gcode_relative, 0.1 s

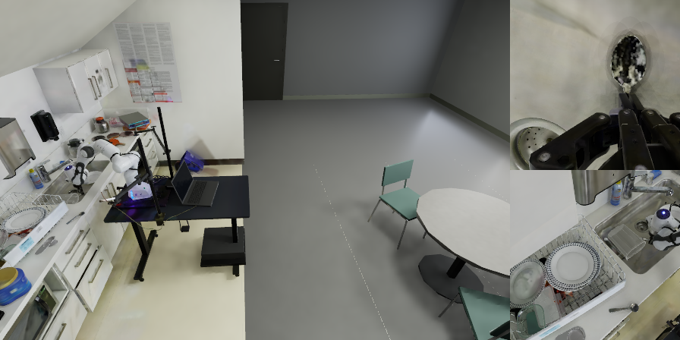R 638 -242 -123, 4 -16 -99, -43 89 -16, 5. Camera -948 1936 1553, -5 -83 -56, -100 6 0

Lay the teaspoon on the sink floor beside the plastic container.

G91 G1 X-2.0 Y1.0 Z-0.8 A0.0 B0.1 C0.2 S3.0
